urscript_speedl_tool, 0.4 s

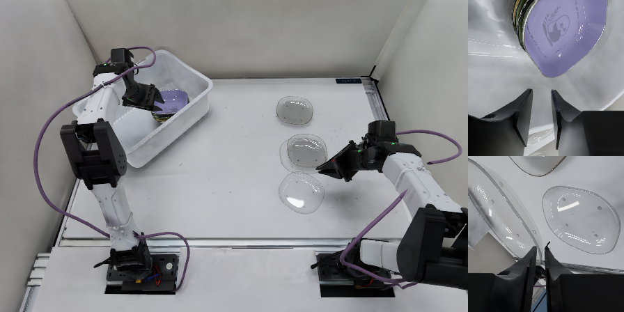R 253 733 389, -44 80 40, 50 60 -63, 5. L -275 705 628, 8 91 42, 24 -42 88, 23. Camera 856, -2 86 51, 100 2 0

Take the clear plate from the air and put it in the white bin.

speedl(in_tool([-0.033, -0.087, 0.037, 0.00, -0.12, -0.14]), a=5) # right
rq_move(255) # right
speedl(in_tool([-0.077, -0.005, -0.077, -0.18, -0.25, 0.36]), a=5) # left
rq_move(184) # left
